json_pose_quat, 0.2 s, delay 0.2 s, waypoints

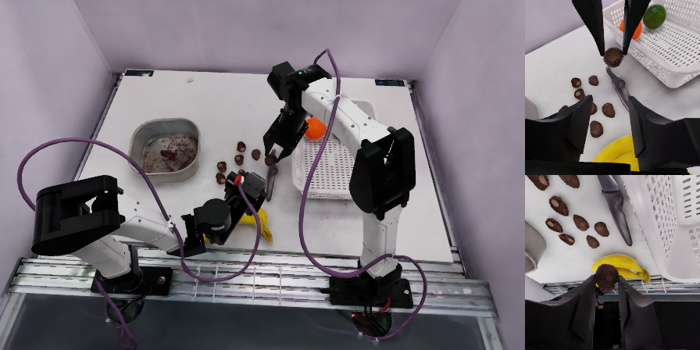R 312 -50 150, 7 19 -98, -46 -86 -20, 30. L 237 -2 133, 89 -46 -5, -46 -86 -23, 50. Camera -164 -49 821, 52 3 -85, 5 -100 -1
{"right": {"position": [0.312, -0.050, 0.150], "rotation": [0.103, -0.965, 0.240, -0.011], "gripper": 0.030}, "left": {"position": [0.237, -0.002, 0.133], "rotation": [0.083, 0.681, -0.252, 0.683], "gripper": 0.050}}

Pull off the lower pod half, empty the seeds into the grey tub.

{"right": {"position": [0.300, -0.040, 0.136], "rotation": [0.102, -0.963, 0.247, 0.021], "gripper": 0.025}, "left": {"position": [0.247, -0.008, 0.134], "rotation": [0.096, 0.669, -0.251, 0.693]}}
